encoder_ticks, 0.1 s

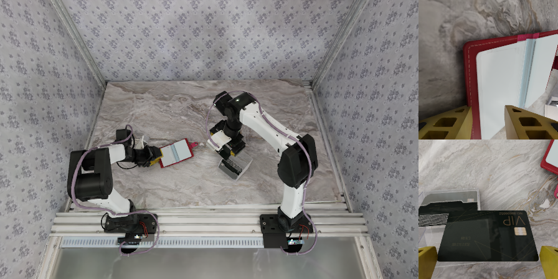R joints 36 107 99 -79 -12 -99, 274 -63 150, -8 19 -98, 71 70 8, 84. L joints 5 92 36 -18 44 -22, 280 221 20, 28 -66 -70, 26 -65 71, 24. Camera -167 -1 955, 50 0 -87, 0 -100 0
2457,3271,3172,1154,1915,927,84,2110,3091,2453,1846,2550,1795,24

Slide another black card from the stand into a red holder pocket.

2459,3355,3239,1160,1817,996,81,2112,3101,2451,1843,2533,1803,23
